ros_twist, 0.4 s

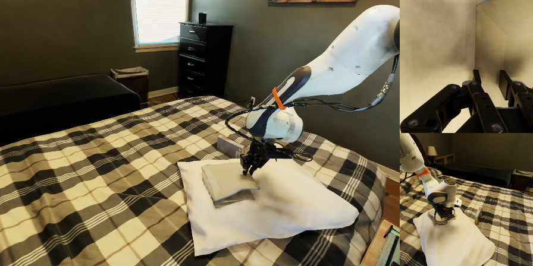R 545 -46 168, 7 20 -98, 35 91 21, 28. Camera 189 552 744, 65 -56 -51, -63 -77 6

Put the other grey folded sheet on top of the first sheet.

twist: {linear: {x: 0.002, y: 0.004, z: -0.028}, angular: {x: -0.01, y: 0.00, z: 0.01}}
gripper: {position: 0.000}
